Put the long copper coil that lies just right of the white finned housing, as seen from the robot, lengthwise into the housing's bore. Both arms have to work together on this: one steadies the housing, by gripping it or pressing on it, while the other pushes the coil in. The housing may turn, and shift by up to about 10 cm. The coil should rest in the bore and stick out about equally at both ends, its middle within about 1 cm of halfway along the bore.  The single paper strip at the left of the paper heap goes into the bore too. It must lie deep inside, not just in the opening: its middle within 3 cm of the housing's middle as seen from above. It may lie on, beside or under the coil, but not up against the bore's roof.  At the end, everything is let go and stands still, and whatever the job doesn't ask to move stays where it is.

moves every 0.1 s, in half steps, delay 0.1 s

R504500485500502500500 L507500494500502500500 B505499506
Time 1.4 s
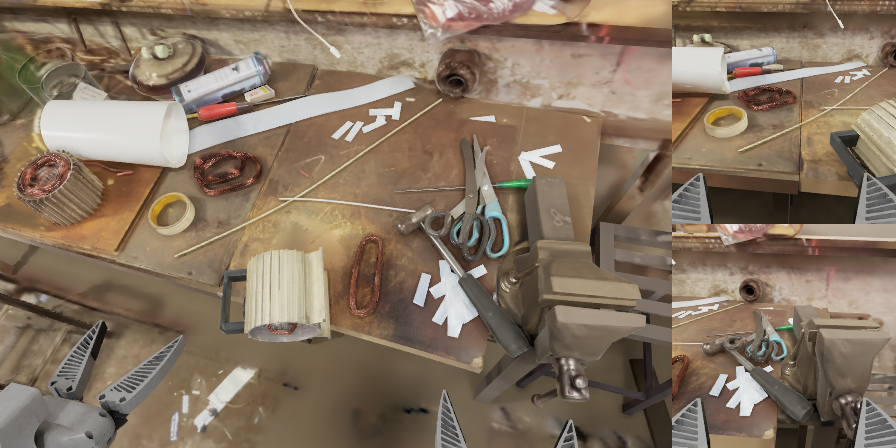C559 R528635264524542588597497475119e477616113 L408640292519546587598499479119e364616141 E500530

R511500469500504500500 L515500486500504500500 B510499511
R514504457500506500500 L520502481500506500500 B515498516
R512506456498506500500 L520504479500506500500 B519498517
R512508456498506500500 L520504479498506500500 B521497518
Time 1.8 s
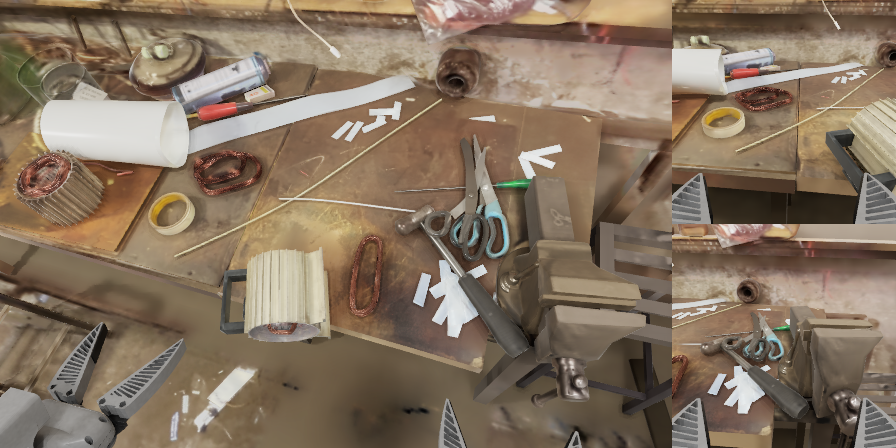C559 R528634261525541588597497474119e477618112 L409640290520545587598499478119e364617140 E500530

R515506456500506500500 L520504479498506500500 B522497518
R515506456500506500500 L520502479500506500500 B522496519
R516506456498506498500 L520504478500506498500 B522496519
R516506456498506498500 L520504478498506498500 B522496519
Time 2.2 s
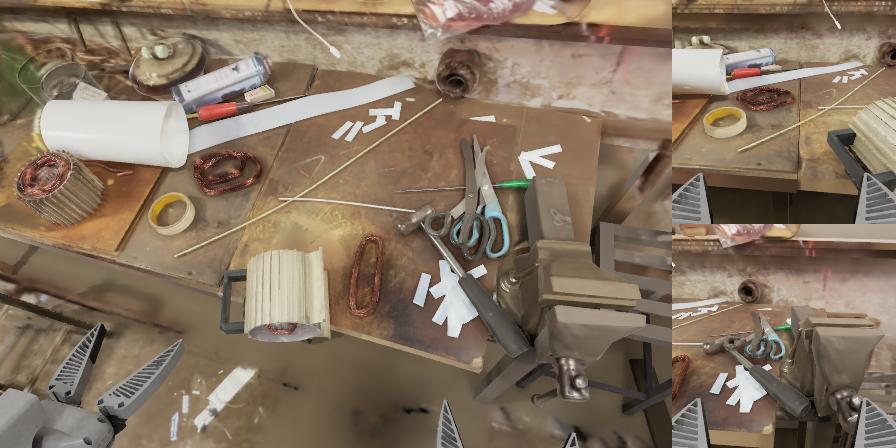C559 R527634261525541588597498474119e478621112 L408640290519545587598500479119e365618140 E500530

R516506456498506500500 L523504480498506500500 B521496518
R517506455500506500500 L523502480500508500500 B521496518
R515504455500506500500 L521502478500508498500 B521496518
R515504455498506500500 L521502479500506498500 B521496518
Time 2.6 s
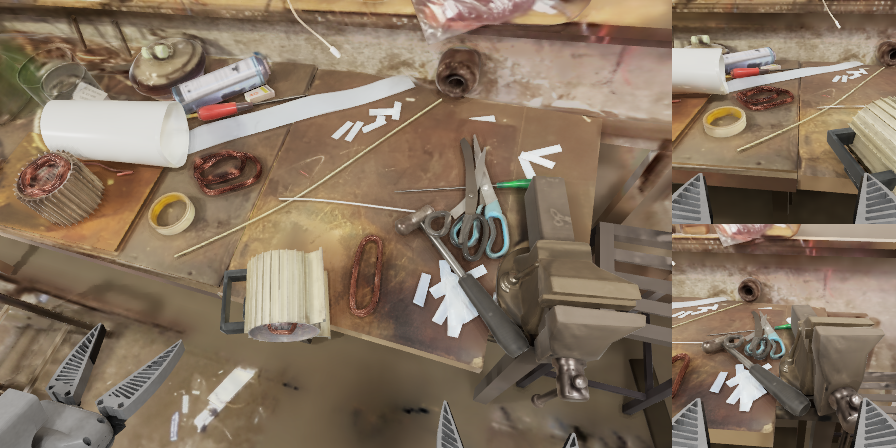C559 R527634261524541588597497474119e479622112 L408640290520546587598500478119e366618140 E500530

R516504457498506500500 L523504478498506500500 B522495519
R516506457500508500500 L523504479498506500500 B522495518
R515506456500508498500 L522502479500506498500 B522495518
R509504473 L515504486 B517496513
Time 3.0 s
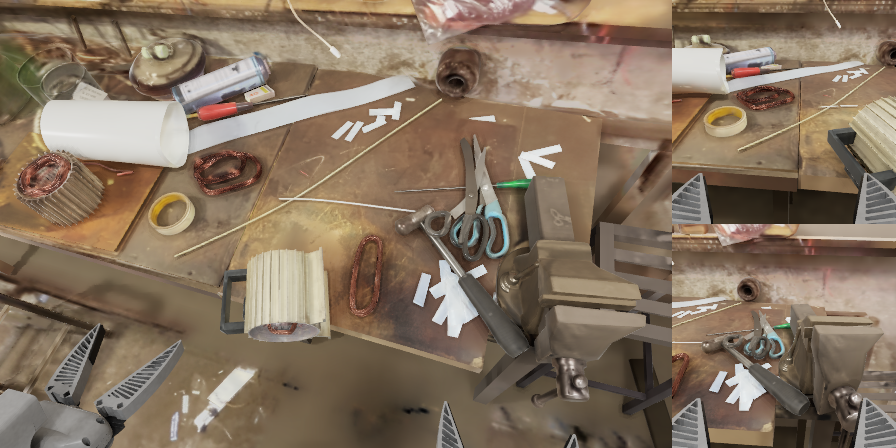C559 R528634260525541587596498474119e480623113 L408640290519546587598500478119e368619140 E500530

R505502489 L510502495 B512496508
L508498499 B507497504
L508498499
L506498499
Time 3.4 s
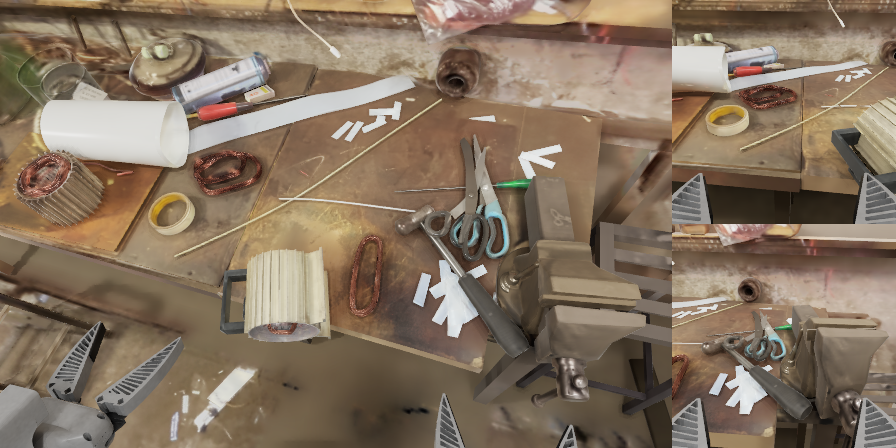C559 R527635263525541588597497474119e481624114 L407641291519546587598499479119e369619141 E500530

L506498499
L521498508494496501482
L536502517488490501482
L543502526482484504467
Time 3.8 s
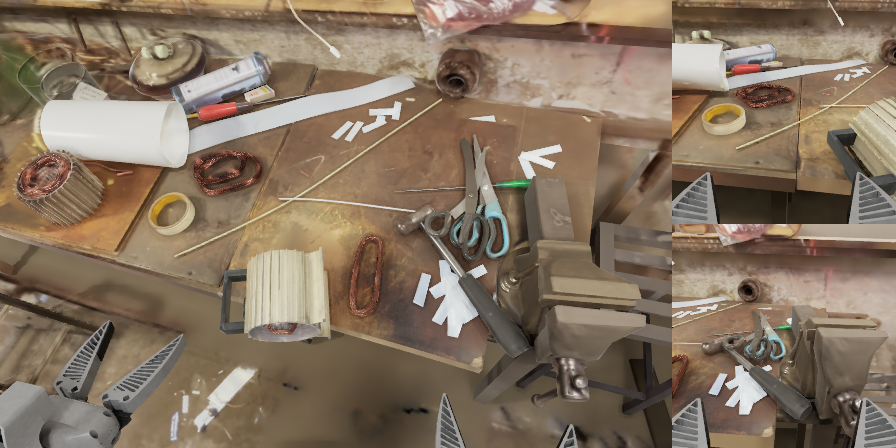C559 R528635263525541588597497474119e481624114 L412641292517549585598498482099e374618145 E500530

L545502528480482504476
L551498527482482502466
L549500526482482502478
L546500522480482502466
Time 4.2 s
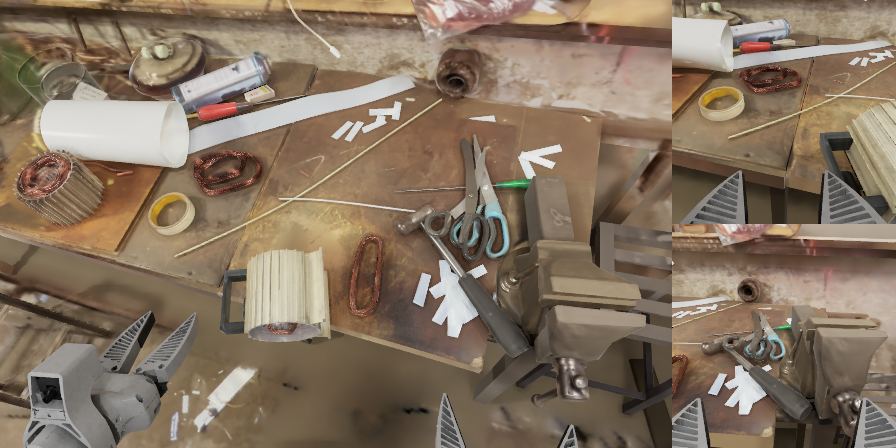C559 R528635263525541588597497474119e481624114 L419643297505559580600499494054e388612156 E500530

L546498520480482502478
L559500525488490501491e535442555
L569500532e508452547
L539506531498498502500
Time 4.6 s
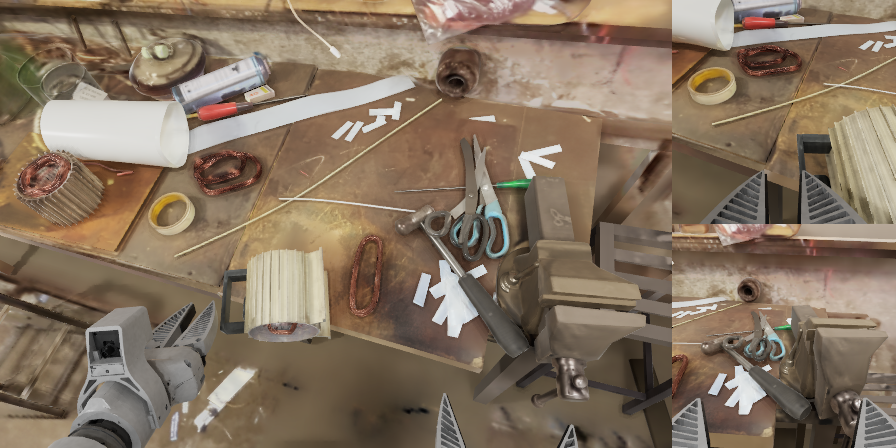C559 R528635263525541588597497474119e481624114 L431644302498568573600500504025e400600167 E500530

L526506522
L517500512
L504498504e493494509
hold
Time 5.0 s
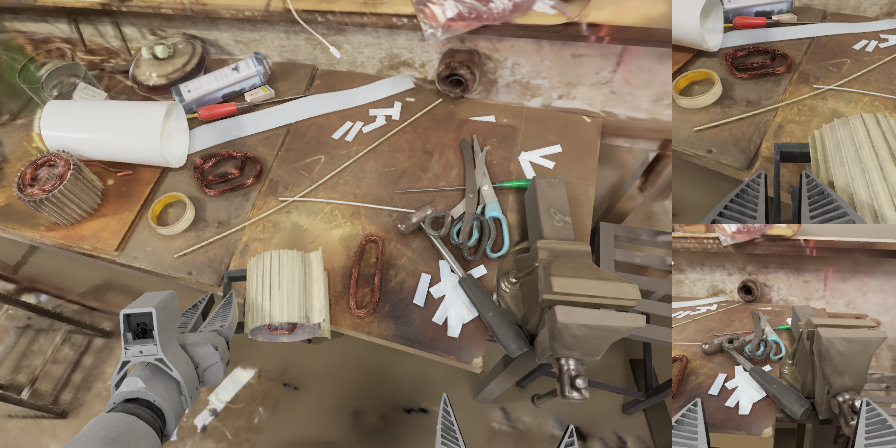C559 R528635263525541588597497474119e481624114 L435645304497568573600500504025e401596170 E500530

L492500503
L496500502
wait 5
L497508508
L495516514
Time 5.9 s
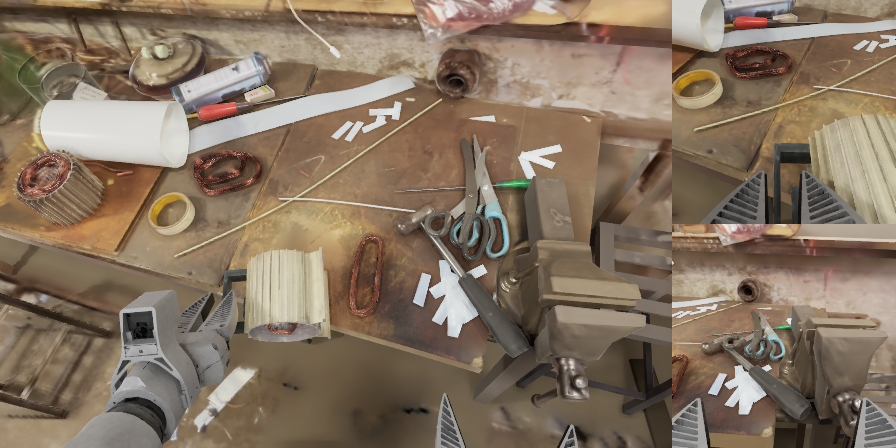C559 R528635263525541588597497474119e481624114 L434645305496568573600501504025e399595171 E500530

L496520518
L498520518500498498500
L499520516e472484523
L503518516e470482525
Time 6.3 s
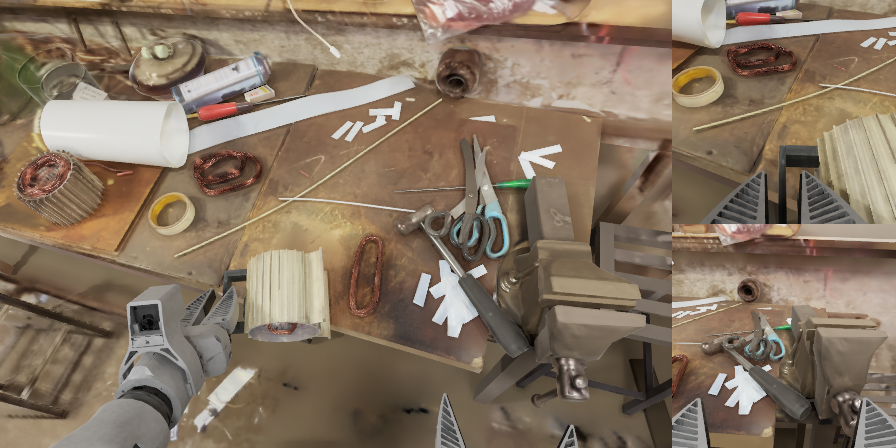C559 R528635263525541588597497474119e481624114 L434649308496568573600500505025e398593173 E500530

L482520518
L491516515
L503508508500502500473
L504502504500502500473
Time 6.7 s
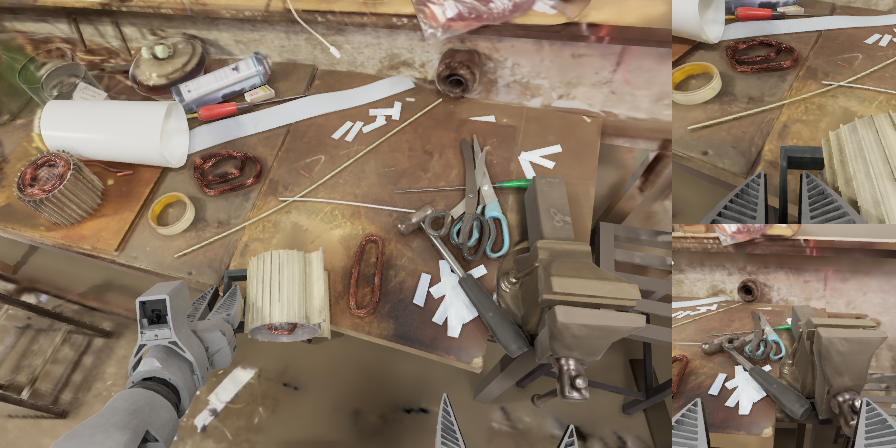C559 R528635263525541588597497474119e481624114 L432653311496568573600500506008e394591177 E500530

L504500502500500500492
L504500500500500500493
L504500500500502500493
L504500500500502500493
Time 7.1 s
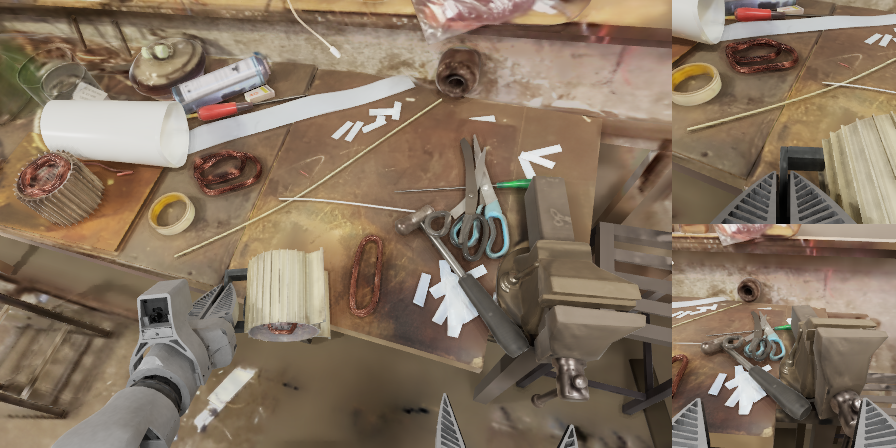C559 R528635263525541588597497474119e481624114 L432653311495568573600500506007e394590177 E500530

hold
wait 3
R483506516498498502493 L497500506
R469510531496496502493 L491500513
R445514553496496502480 L484500518
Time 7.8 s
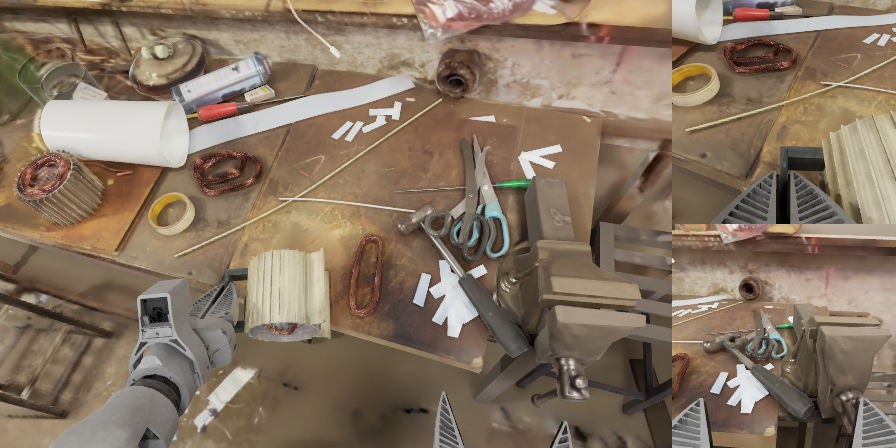C559 R526636264524542587597497475113e481623116 L433653311496568573600500505007e394590177 E500530

R434518568496496502483 L478500520
R423520579496494504475 L476498520
R423522581496494504483 L474496520e476480518
R421528582496494502481 L477496516e477486514
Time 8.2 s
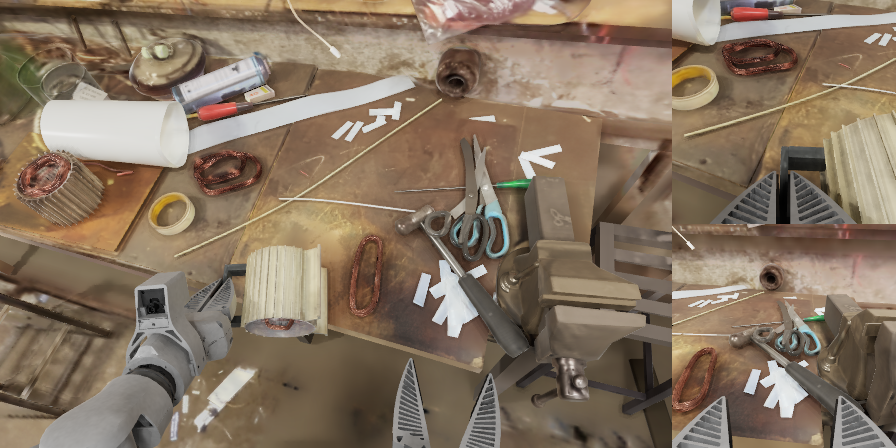C559 R512642277520547586598498478079e477620126 L431653314497569572600500504007e392587180 E500530

R423534581496494502490 L477496512
R425542579496494504495 L483494508
R427544575496494504500e497472556 L486496505
R432542567498494502500e505474550 L486496505
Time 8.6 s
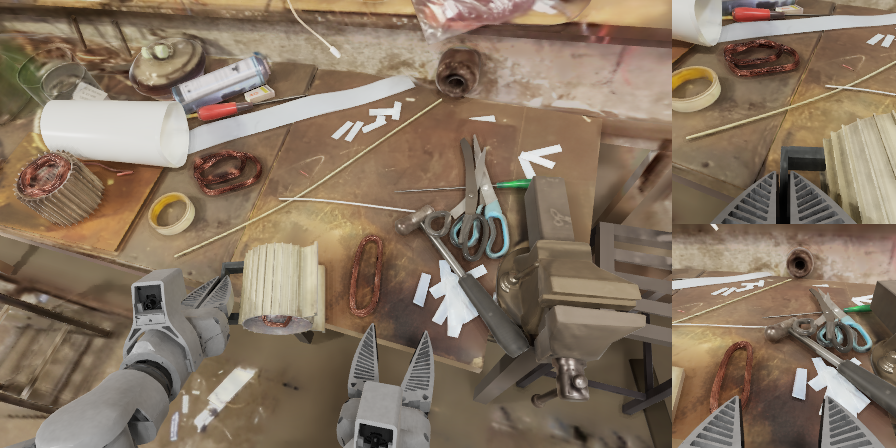C559 R495653293515551585598500483063e472614138 L430653314497569572600500504007e390585181 E500530

R451538557498496500500 L486496505
R464530542 L490496505
R465520533500498502500 L492498505e486494505
R478508520 L494498505e486494505
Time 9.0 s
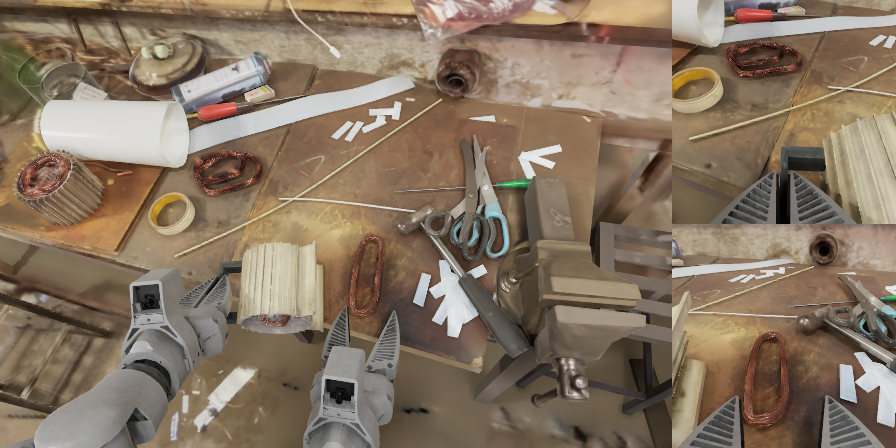C559 R489660301514552584599499484063e472610144 L429653315497569573600500504007e390585181 E500530

R489496511e509498507 L492498505
R494494505e510502503
R502496504
R498496504
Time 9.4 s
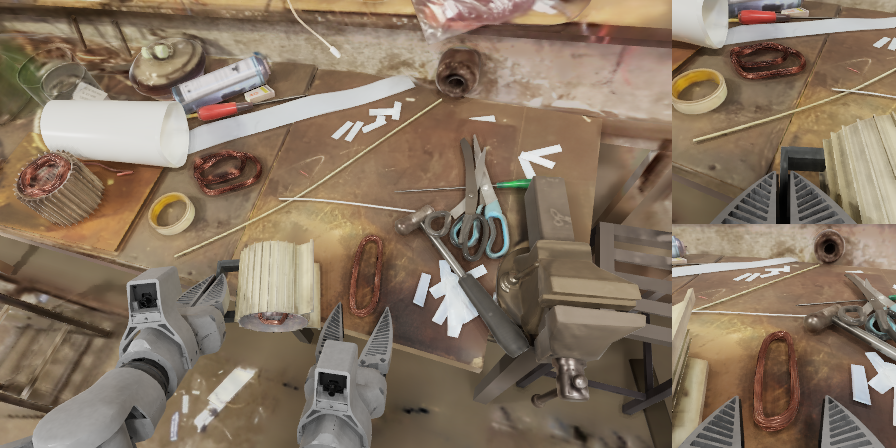C559 R487660302514552584599499484063e473609146 L428653315496568573600500505007e389585182 E500530

R496496504
R496498502
hold
hold
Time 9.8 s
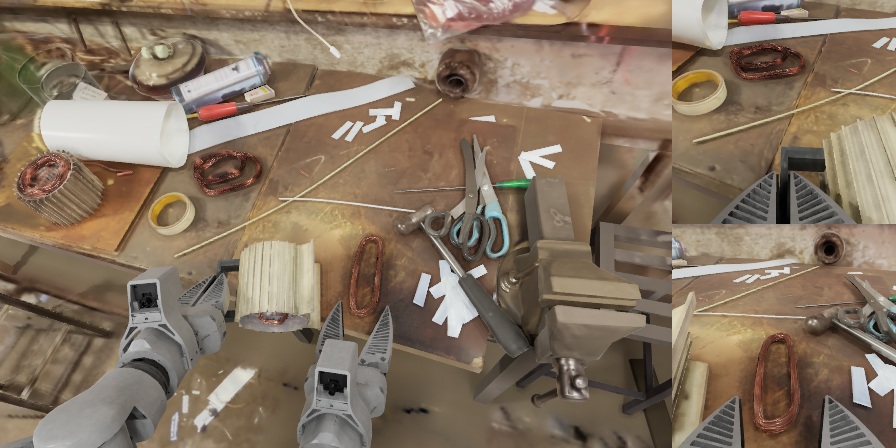C559 R487660302513552584599500485063e473609146 L428653315496568573600501505007e389584182 E500530

hold
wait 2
R499508508
R497516516
R496518520
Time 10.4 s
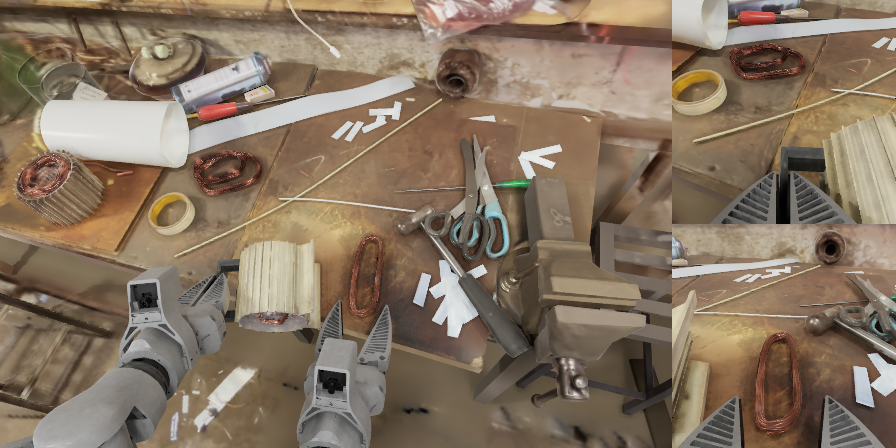C559 R486661303513552584599500485063e473608147 L428653315496568573600500505007e389584182 E500530

R496518522500498502500
R498516518e516490519
R505514514
R511512513
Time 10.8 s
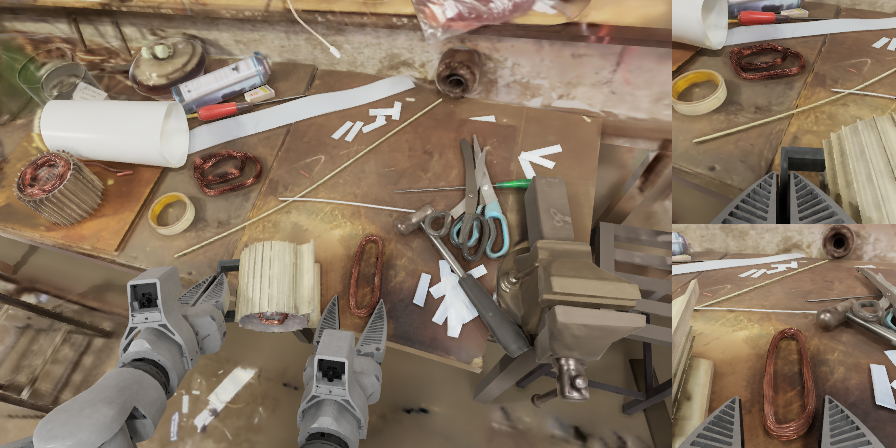C559 R485665307512552585599501486063e474606151 L428653315496568573600500505007e389584182 E500530

R507512511
R503506508500500500460
R500502504500500500460
R500500502500500500460
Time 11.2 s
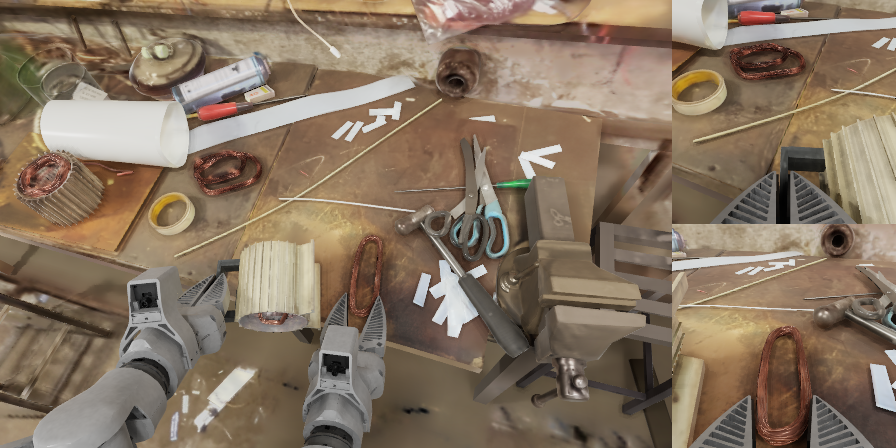C559 R486667309512552585599500486043e475604153 L428653315496568573600500505007e389584182 E500530

R502500500500500500460
R500500500500500500460
R500500500500500500460
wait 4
R499486490
R498470482
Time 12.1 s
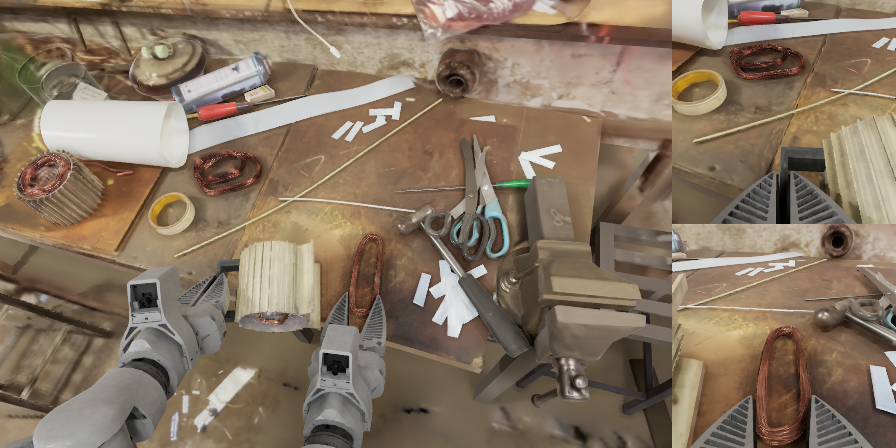C559 R486666309512552585599500486042e475605152 L428653315496568573600500505007e389584182 E500530

R498462454
R494462430500498500490
R489480401498496500490
R489496384498494498490
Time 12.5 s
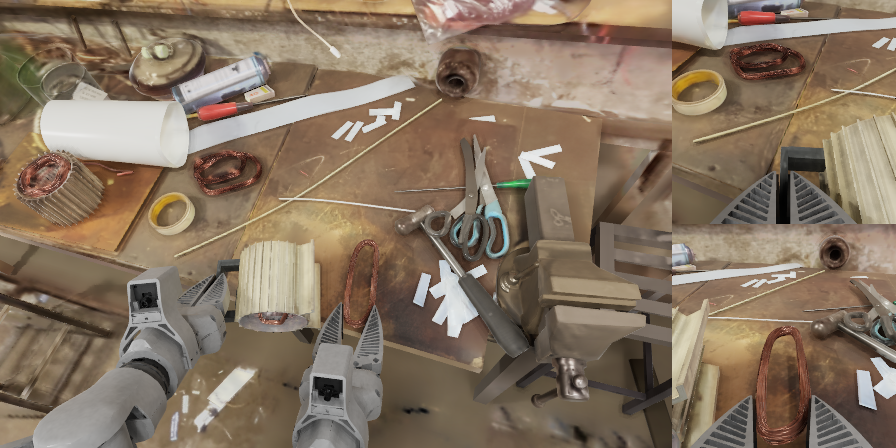C559 R484656297511551585599501487042e475613139 L428653315496568573600500505007e389584182 E500530

R487502377498494498490e516552390
R485504377498494500490
R471502384498494500490
R452504392498492500490
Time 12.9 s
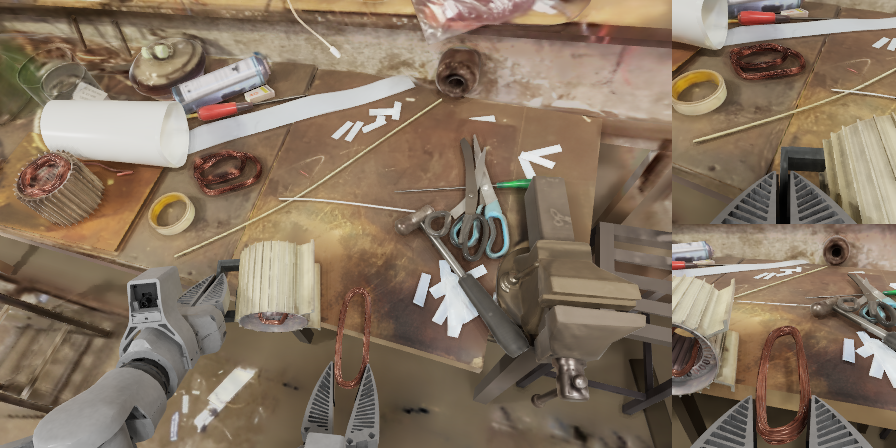C559 R480654273507551586600501492042e476621120 L428653315496568573600500505007e389584182 E500530

R428504420498490500490
R415506446498490498490
R413502476498490498490
R417502496498492500490
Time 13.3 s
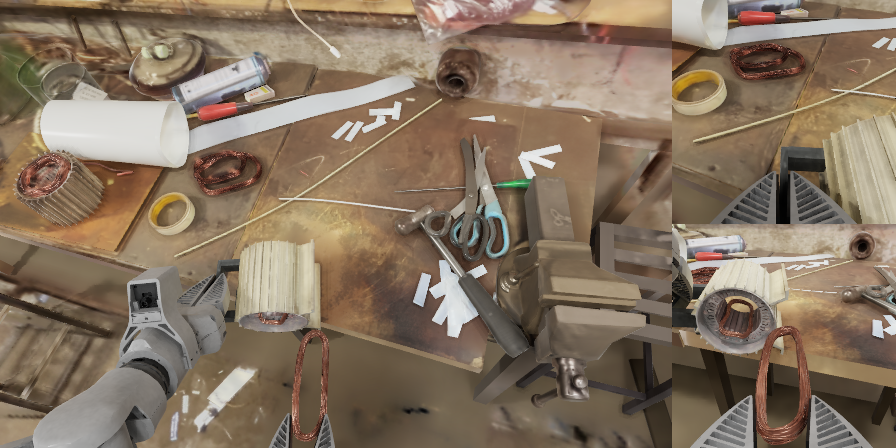C559 R465654262501552586600501499042e474623109 L428653315496568573600500505007e389584182 E500530

R438502506500494500490
R455500510
R481498508
R494496505
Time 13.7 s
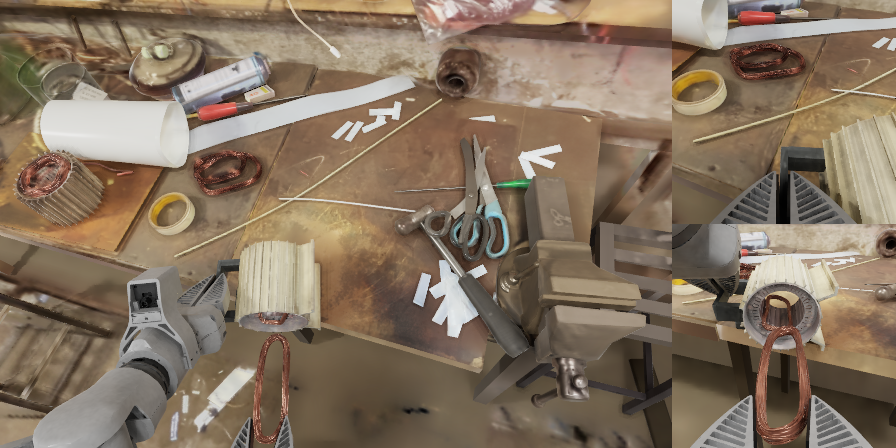C559 R453655262497552585600501503042e471622109 L428653315496568573600500505007e389584182 E500530

R502498504
R502498504
R502498504
R502496504
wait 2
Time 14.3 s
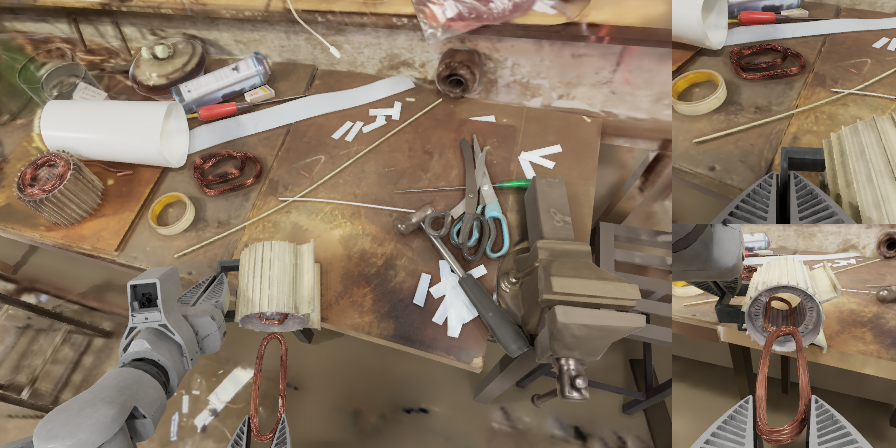C559 R452655262497552585600501502042e470622110 L428653315496568573600500505007e389584182 E500530

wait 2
R501502514500498498490
R503502528500496498490
R504500542
R505500552500496500490
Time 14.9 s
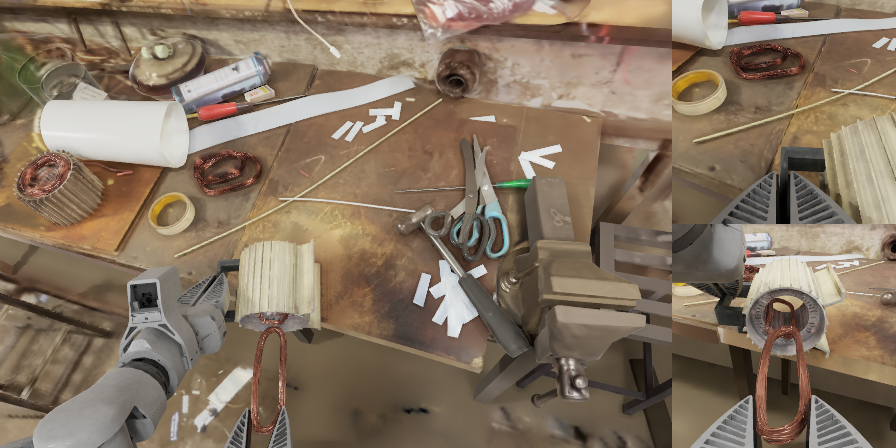C559 R453655266497552585600500504042e471621113 L428653315496568573600500505007e389584182 E500530

R498500560
R500498564
R496496567
R494496567
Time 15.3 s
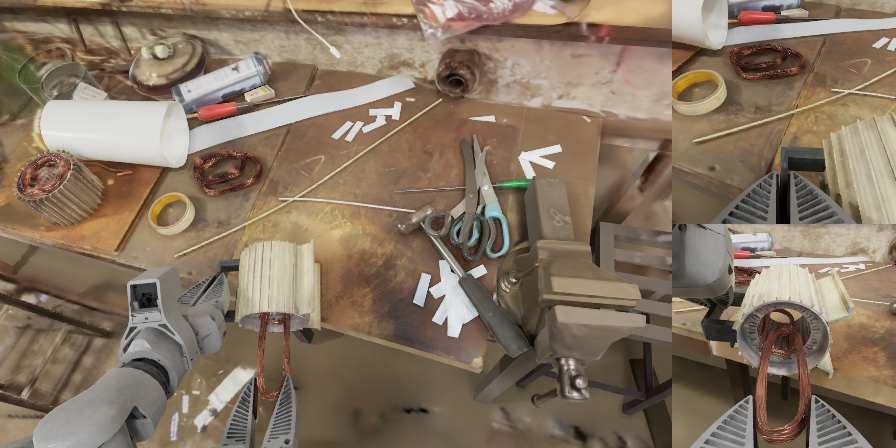C559 R453656277496552585600499505041e472619124 L428653315496568573600500505007e389584182 E500530

R494496567
R496496565
R497496555e511480551
R496498543e512484541
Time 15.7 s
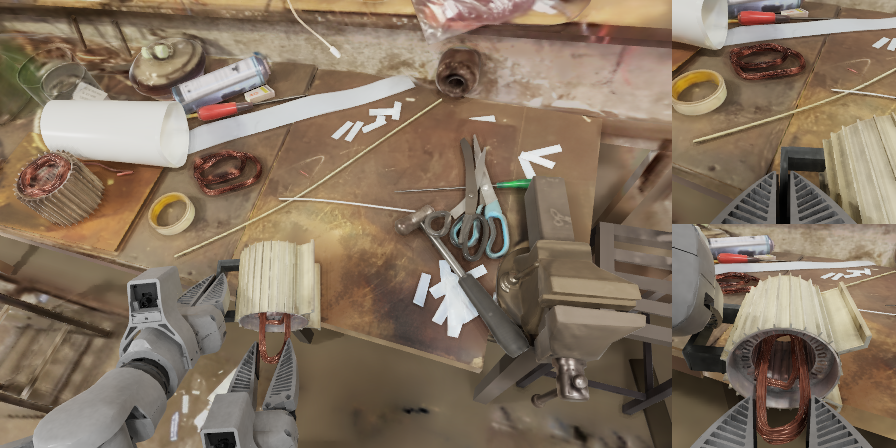C559 R452656290496552585600499506041e471615135 L428653315496568573600500505007e389584182 E500530

R503500536
R499504530
R494504527
R496504524
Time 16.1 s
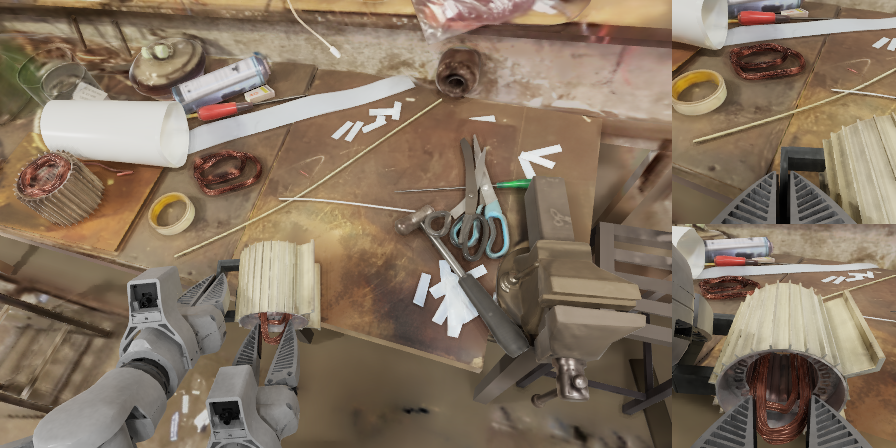C559 R452657297496552585600499505041e472612141 L428653315496568573600500505007e389584182 E500530

R497502514
R499500506
hold
hold
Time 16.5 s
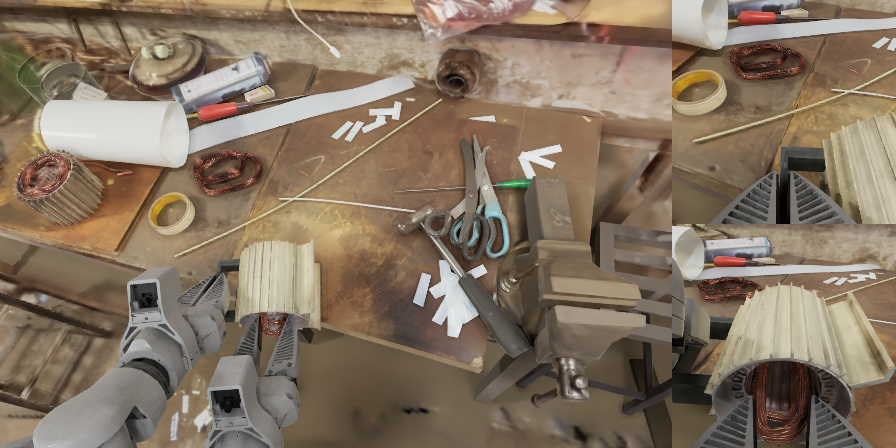C559 R452657299496552585600499506041e472610143 L428653315496568573600500505007e389584182 E500530

hold
R498500500500500502515
R498500500500500500515
R500500500500500500514
R500502500500500500505
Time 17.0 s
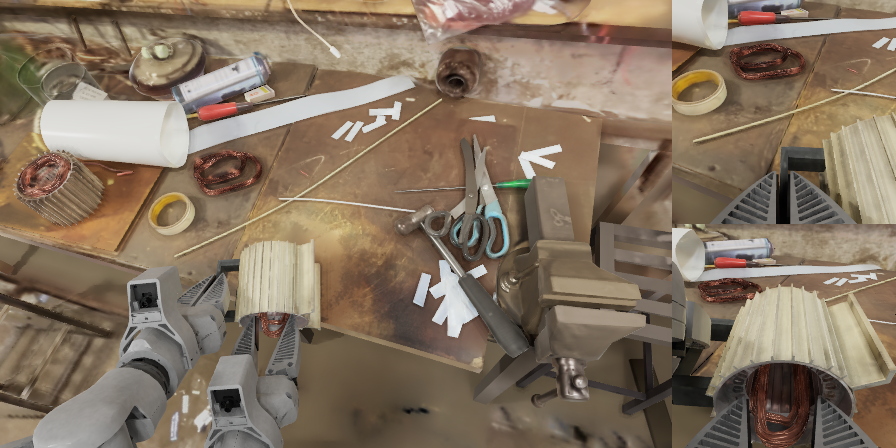C559 R452657299496552586600499506053e472610143 L428653315496568573600500505007e389584182 E500530

hold
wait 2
R500500480
R502498462
R511502443
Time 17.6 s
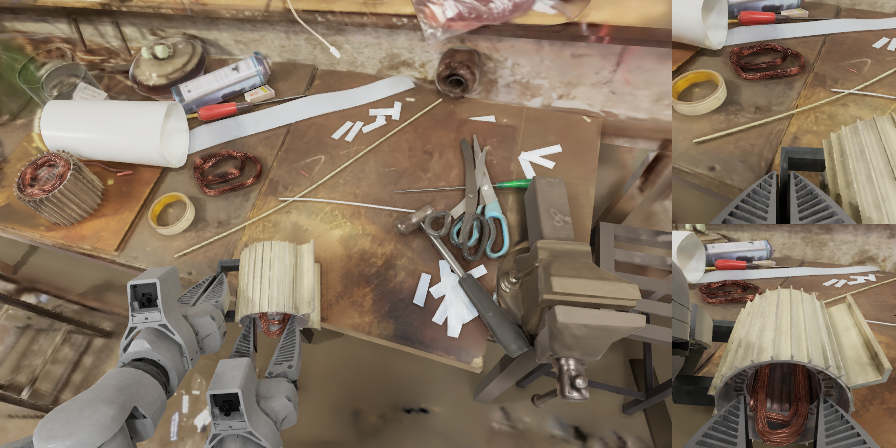C559 R452656297495551586600500505055e472612141 L428653315496568573600500505007e389584182 E500530

R520504434498502500500
R548506451498512500492
R574508473498522498492
R596504491498528498485
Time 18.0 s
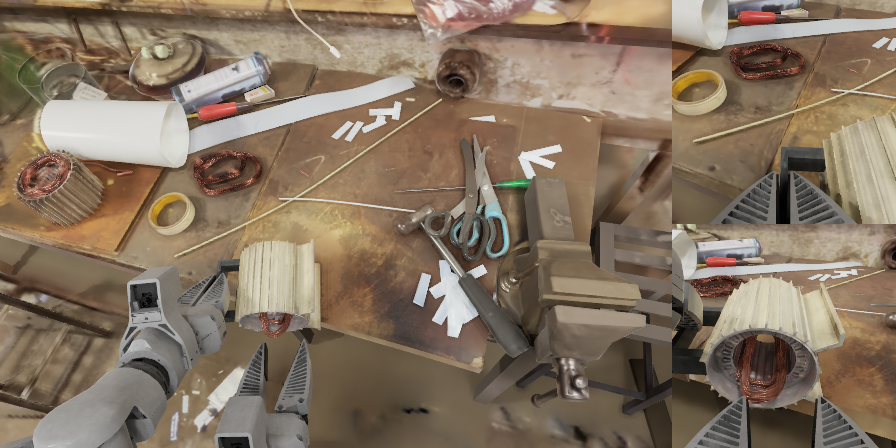C559 R461656287502552586600500497046e473616133 L428653315496568573600500505007e389584182 E500530

R609502502500530500490
R614504518500528500492e512494521
R613510530500524500500e519490534
R613506548502522498500
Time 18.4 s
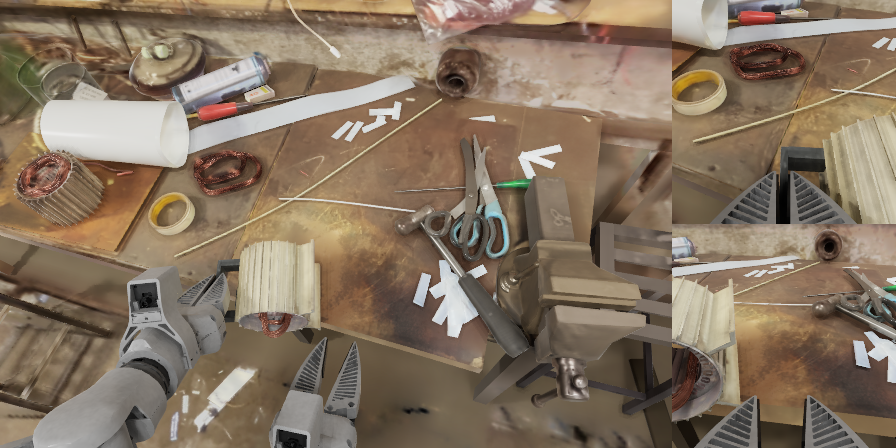C559 R481658289517552583598500480034e473615135 L429653315496568573600500505007e389584182 E500530

R605506555502520498500
R593504554502516498500
R583502553502514498500
R562500542500510498500
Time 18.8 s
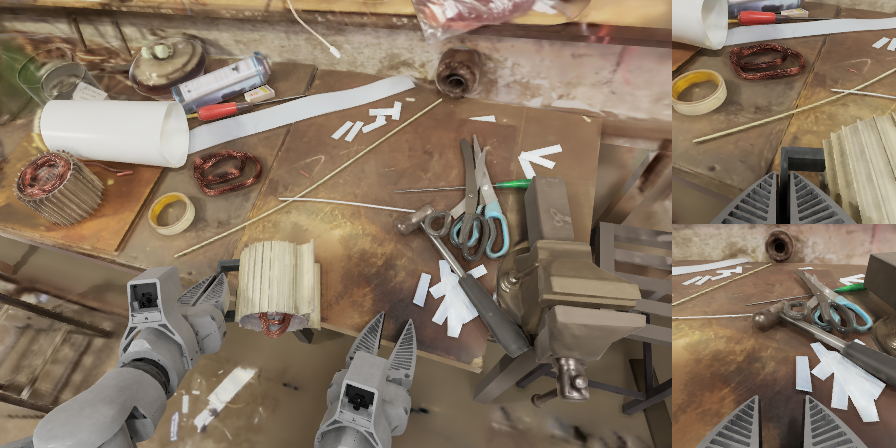C559 R501661298528552581594500467033e476611145 L429653315496568573600500505007e389584182 E500530

R547496532500508498500
R526494518
R511494507
R506496501
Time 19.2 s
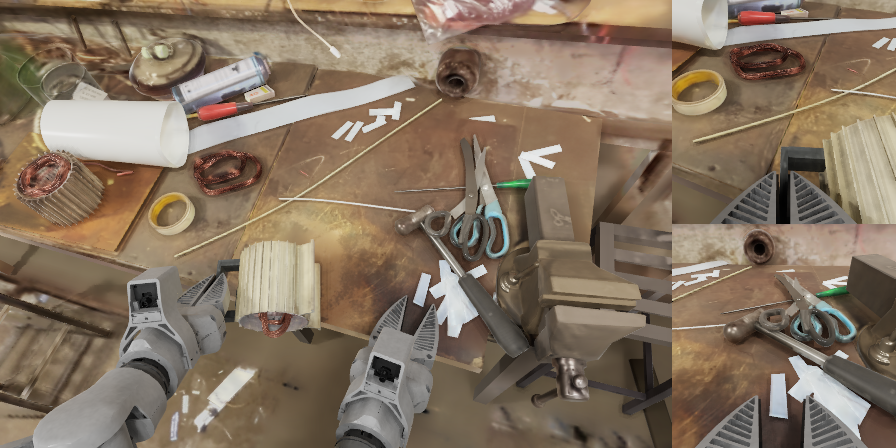C559 R508661303532552579593500463033e478606151 L429653315496568573600500505007e389584182 E500530

R506496501
R504496502
hold
hold
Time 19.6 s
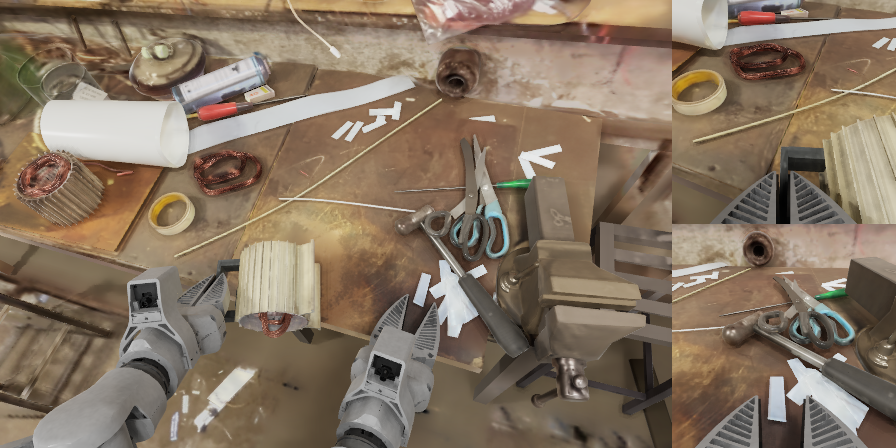C559 R509660304532552579593499463033e478606152 L429653315496568573600500505007e389584182 E500530

hold
R500504504
R501506510
R501506512
R499504512
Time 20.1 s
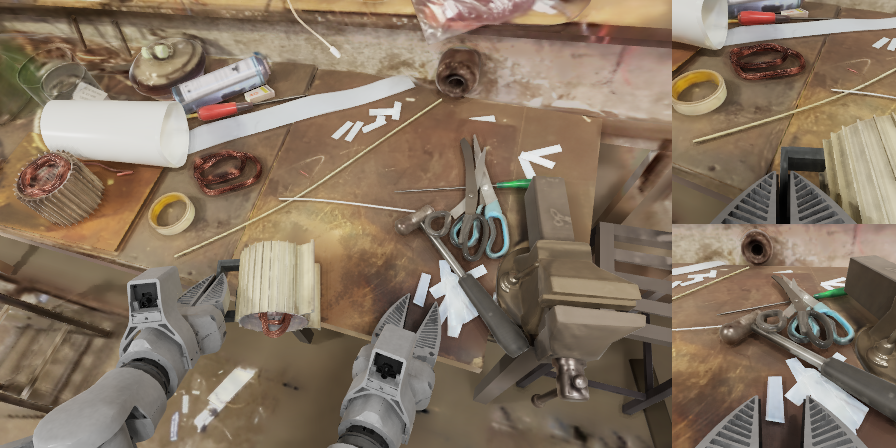C559 R509661304533552579593499463033e478605153 L429653315496568573600500505007e389584182 E500530

R499506512502498500500
R499504512
R501506512
R499504512
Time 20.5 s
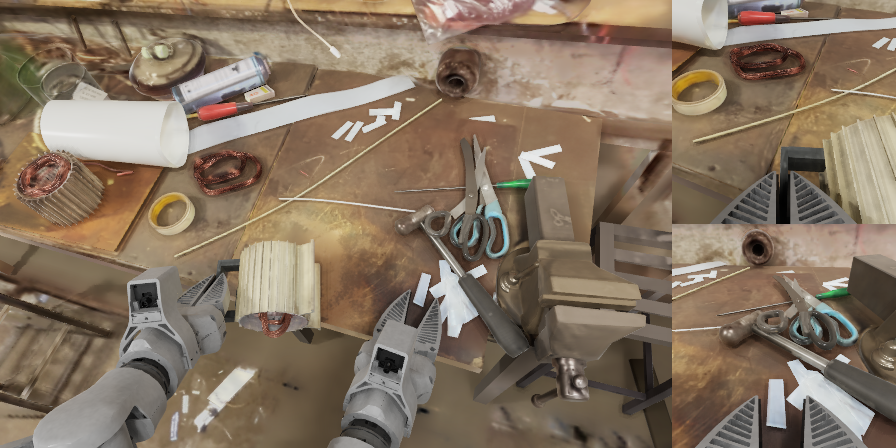C559 R510663307532551579593499463033e478603155 L429653315496568573600500505007e389584182 E500530

R499504512500498500500
R499504512
R499506512
R499506510
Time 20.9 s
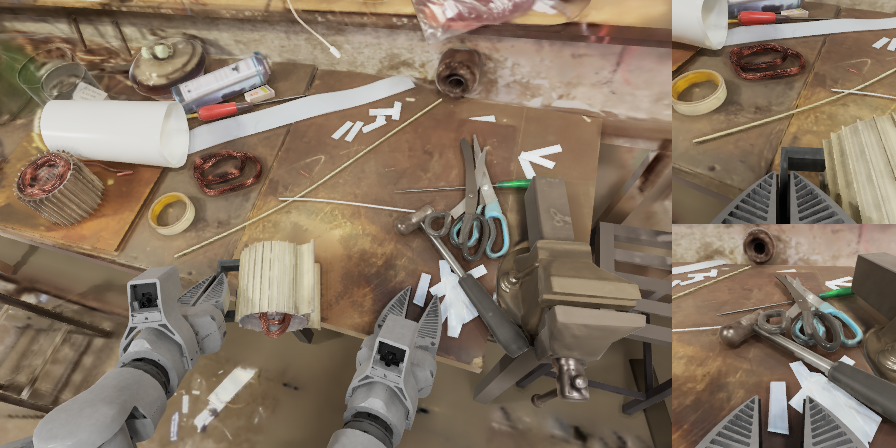C559 R510664309532552580593499463033e479602157 L429653315496568573600500505007e389584182 E500530

R497506508e511496507
R497508506e509498505
R506508503
R500506502
